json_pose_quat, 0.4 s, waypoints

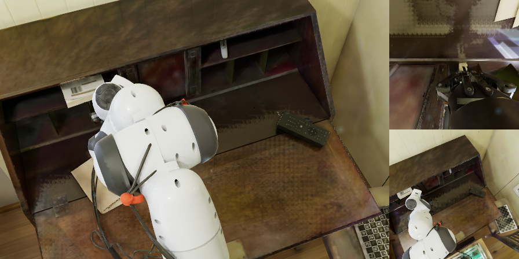R 717 77 52, 50 1 -86, -2 100 0, 8. Camera -158 84 1198, 53 -17 -83, -32 -95 -1
{"arm": {"position": [0.717, 0.077, 0.052], "rotation": [0.261, -0.008, 0.965, 0.003], "gripper": 0.008}}

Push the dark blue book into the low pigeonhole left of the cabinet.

{"arm": {"position": [0.687, 0.062, 0.078], "rotation": [0.229, -0.012, 0.973, 0.004], "gripper": 0.023}}
